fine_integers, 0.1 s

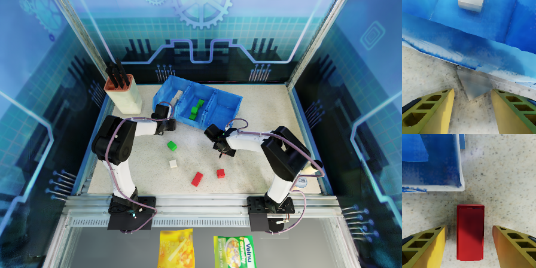R 281 -124 18, 36 -17 -92, -40 -92 1, 61. L 434 187 14, 59 -7 -81, -8 -100 3, 47. Camera -113 2 847, 50 0 -87, 0 -100 0
28103,-12438,1830,29272,-6014,6023,6086,43449,18739,1396,29324,-966,9592,4696

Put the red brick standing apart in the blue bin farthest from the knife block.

28083,-12414,1818,29288,-6014,6002,6025,43449,18740,1399,29317,-965,9586,4598
